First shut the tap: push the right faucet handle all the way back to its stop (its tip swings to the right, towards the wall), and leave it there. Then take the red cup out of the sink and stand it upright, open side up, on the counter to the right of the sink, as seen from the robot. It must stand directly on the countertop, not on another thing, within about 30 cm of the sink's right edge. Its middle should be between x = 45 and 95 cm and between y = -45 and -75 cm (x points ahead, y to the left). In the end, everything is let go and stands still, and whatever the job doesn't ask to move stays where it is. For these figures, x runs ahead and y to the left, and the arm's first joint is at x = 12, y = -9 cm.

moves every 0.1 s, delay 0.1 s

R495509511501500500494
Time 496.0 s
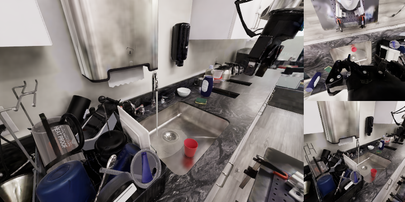C528 R583531345480598497415481450084e658458244

R489517522503500500494
R490517521502500499495
R487523526502500499490
R486526530503500499490
R483528536504500499492
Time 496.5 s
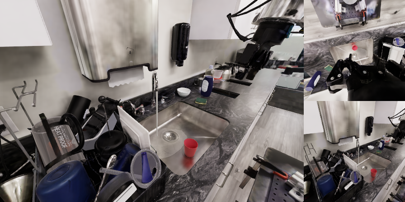C528 R580536351480598499415482451072e654454249

R487523528503499499500
R487524530503499499490
R485524533503499499490
R483525538504499499490
R486520532503499499500
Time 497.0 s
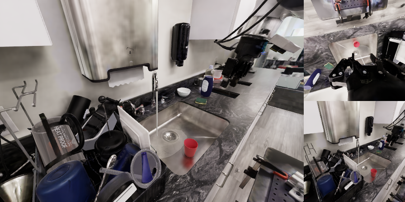C528 R574546362481598505414486451058e646448261

R485521533503499499490
R484522536503499499490
R482524539504499499490
R485520532503499499500
R484522534503499499490
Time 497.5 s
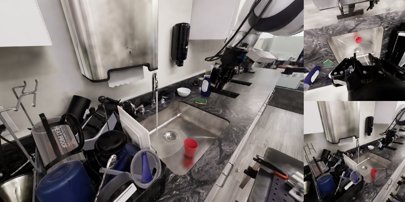C528 R570554372483598509413489451048e638445272

R483523536503499500490
R481525540504499500490
R484521533
R484523534502499500490
R482524536503500500490
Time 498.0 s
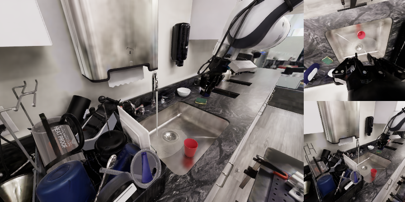C528 R565563383484598513413492451038e628444284

R481525540504500500489
R484521533503500500500
R483523534503499500490
R482524536503499500490
R481526540504499500491
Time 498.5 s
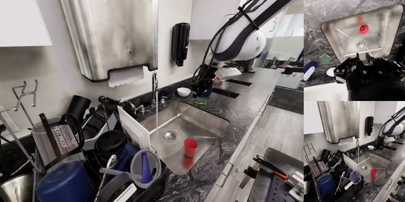C528 R560571394484597517413494452023e617446295

R484521534503499499500
R483523535504500499490
R481524537504500499490
R479526540505500500492
R482521533503500500500
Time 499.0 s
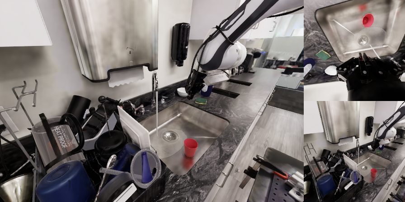C528 R554580406486597521412498452008e607452307

R480523534503500500493
R479523536504499500493
R478522536504499500494
R477524538503499501500
R475525540
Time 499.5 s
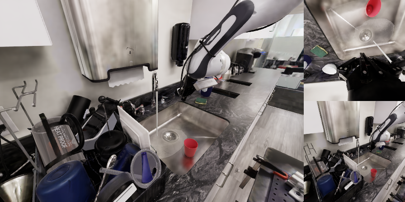C528 R549587416487596525412500452001e599458315

R480519533
R479519535502499501500
R477519537
R480515530
R476515532501500502500
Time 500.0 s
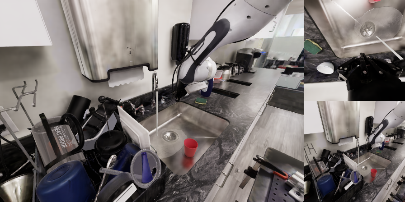C528 R541595427487595527412502452001e591468324

R473516534
R477512528
R480512530
R484511531499501502500
R492508533
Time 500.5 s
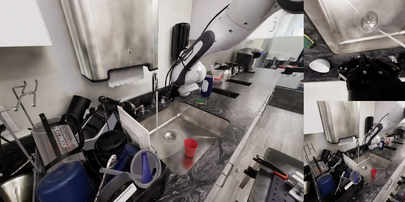C528 R535599436486595529413502451001e587476330

R499506533
R506504532499500502500
R509502531
R510501529
R510501528500499502500
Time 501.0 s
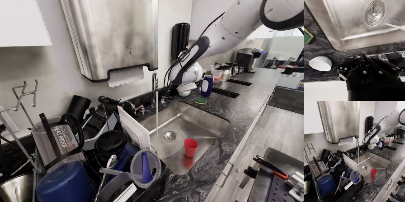C528 R537601448486594529412501453001e588483336

R507501528
R505501526
R504501524
R502500518
R500500516
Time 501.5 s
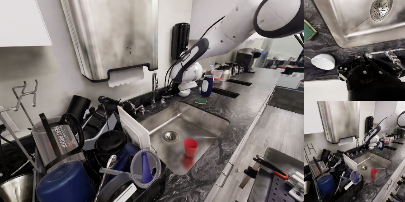C528 R540601455485594530412501453001e589487340

R499500515
R499500514
R499500515
R500500515
R500499516
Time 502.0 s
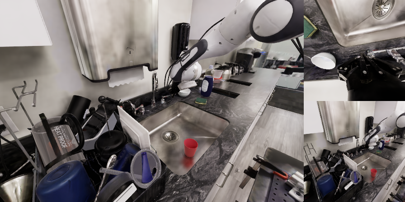C528 R540601458485594529412501453001e590489341

R500499516
R500499516502499502500
R500499516503499502500
R500499516503499502500
R500499516503499502500
R500499516503499502500
R500498516503499502500
R500498516503499502500
R506497506503499502500
R512496496503499502500
R519496484503499502500
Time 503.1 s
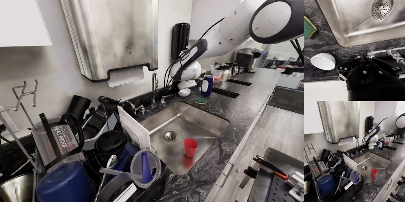C528 R540601458485595528412500453001e590489341

R525495472
R528496458499499501500
R526496446497499501500
R518493454497498501500
R516494451495498501514
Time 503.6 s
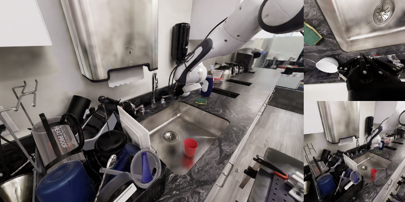C528 R547603451485594530412501453001e592483339

R516497449494499500509
R517499445493499500507
R518501442492499500505
R518501441492499500507
R518501441492499500506
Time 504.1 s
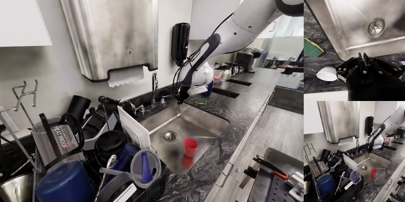C528 R552606434487597521412498453016e595475334

R518500441492499500507
R518500441492499501507
R518500442492499501505
R518499442492499501507
R519499442492499500507
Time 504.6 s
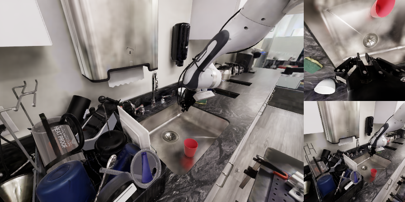C528 R556610417487598512411494454024e597470330

R519499443492499500506
R518499443492499500507
R518499443492499500507
R518499444491500501506
R517501444492500501505
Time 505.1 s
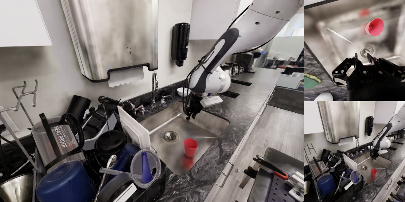C528 R561614400489599503411492455038e599465326

R516503445493499501505
R514504449494499501505
R511501460496499501500
R507503470
R504504478
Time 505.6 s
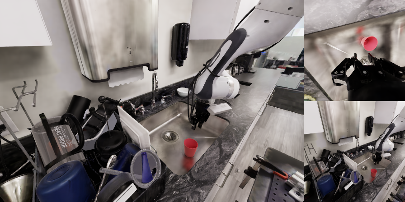C528 R565619382490599494411488456043e601463324

R502506481
R501507484
R502507487
R502507490
R502507492
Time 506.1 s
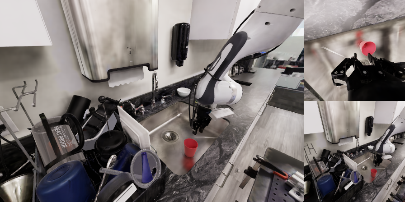C528 R564622377489599494411488456043e600463324

R502507493
R502507493
R502506493
R502503495
R502501496
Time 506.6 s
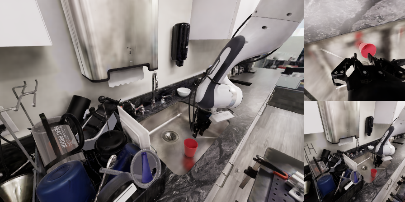C528 R564624375489599494411488456043e599464325

R502499498
R502498498
R503498498
R503498498
R503498498
R502498499
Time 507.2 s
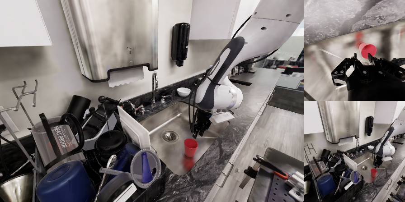C528 R564625374489599494411487456043e600464325

R501497499
R500497499
R500497499
R500497499
R500497500
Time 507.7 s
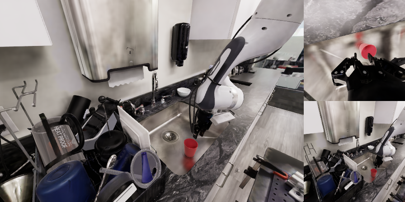C528 R565625374489599494411487455043e600464325

hold
hold
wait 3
R499511499
R497520499
R496530499
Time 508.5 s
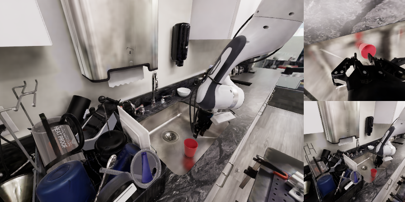C528 R565624374488599494411487455043e600464325

R495538500
R494539502
R493537505
R492532507
R492527508
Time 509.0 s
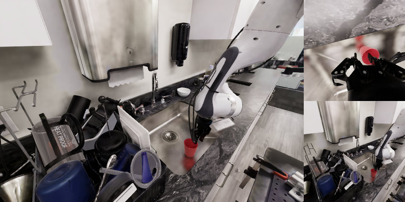C528 R565633371489599494411488455043e598469330

R493523508
R493520508
R494517507
R494516507
R495513506500500501460
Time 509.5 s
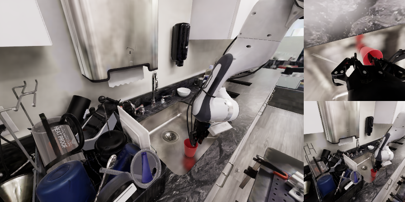C528 R564638372489599494411487455043e597473334

R495512506500500500460
R495510506500500500460
R495510506500500500469
R496510506500500500478
R496510505500500500486
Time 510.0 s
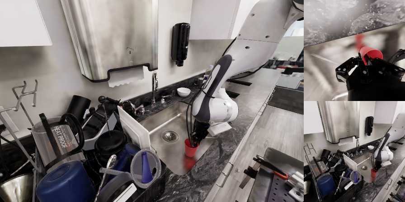C528 R563638372489599494411487455005e597474334

R497509504500500500495
R498509503
R499509502
R499509501
R499509501
R499509501
R499509501
R499509501
R500496502
R501483503
R506463507
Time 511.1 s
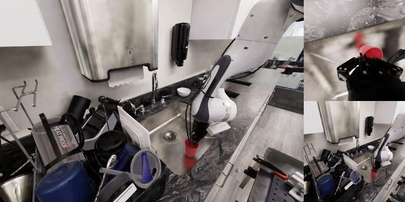C528 R563638373488599494411487455004e597473333

R511444510
R520431514
R527425514
R535427515
R539432516
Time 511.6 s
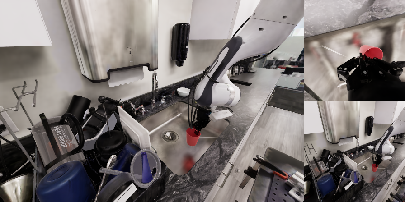C528 R566622381487599495412486455004e602464326

R542437517
R543441519
R543443520
R542444523
R529459516
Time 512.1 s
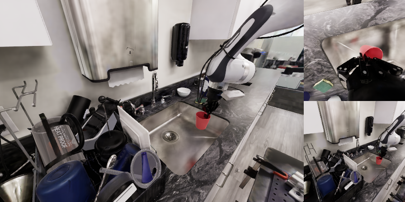C528 R582598392488599495411487456004e612454314

R518474508
R508488500
R504496496
R503498496
R503498497
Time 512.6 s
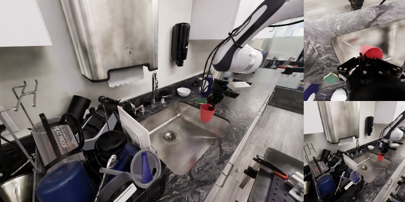C528 R585593395487599495411486456004e615451311

R503497498
R502497499
R502497500
R501497500
R500498500
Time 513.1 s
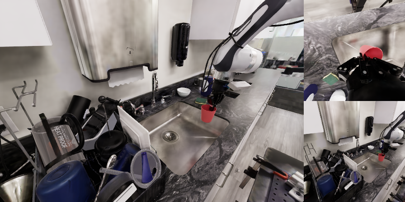C528 R586592394489599494412487454004e615451311

hold
hold
hold
hold
hold
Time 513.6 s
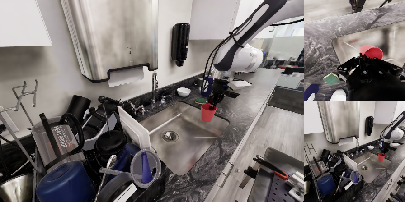C528 R586592394489599494412487455004e616451310

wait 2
R510498511
R519496521
R528494531
R532494538
R534496542
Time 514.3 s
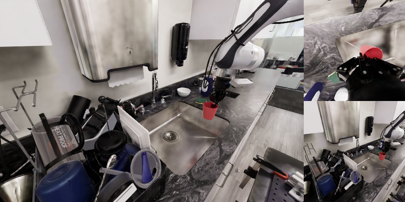C528 R591589398489599494411488457004e616451311

R524501532
R523503533
R524504534
R528504539500497501497
R523505531
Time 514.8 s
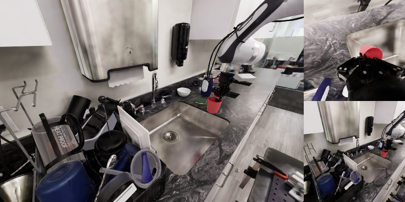C528 R601587409489599495410488458004e618453315

R524506533
R524506535499497501497
R527506540499497501497
R521507533499497501497
R523509534499497501497
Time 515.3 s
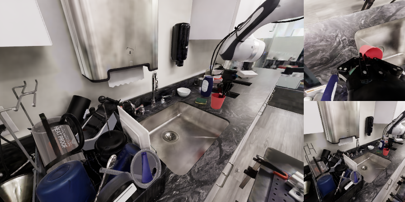C528 R612586419490599495410488458004e619457322

R524510536500497502497
R527510540500497502497
R521510533500497502497
R521512534500497502497
R522513536499497502497
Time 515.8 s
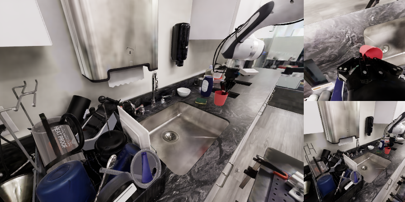C528 R622586429491599495410489457004e621462329

R524513539500498503497
R524518538500498503497
R522523536500498503497
R515530530500497503497
R509535525500497503497
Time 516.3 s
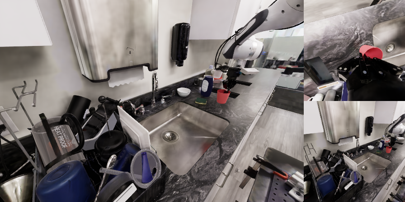C528 R631588439492599494410490458004e623469336

R503536518500497504497
R499535514500497504497
R497530512501498504497
R496525511501498504497
R496521511502498504497
